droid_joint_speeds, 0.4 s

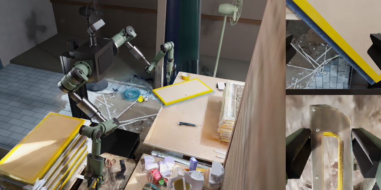R joints 135 -94 -2 -117 -49 101 5, 299 -741 38, -1 -30 -95, -99 11 -2, 44. L joints 49 81 -88 -107 -30 141 -37, 420 454 103, 2 1 -100, 3 -100 -1, 75. Camera 863 -1476 1272, -28 78 -56, 94 34 0

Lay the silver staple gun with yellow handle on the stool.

[0.00, -0.01, 0.10, -0.03, -0.04, -0.05, -0.10, 0.65, 0.00, 0.00, 0.00, 0.00, 0.00, 0.00, 0.00, 0.00]
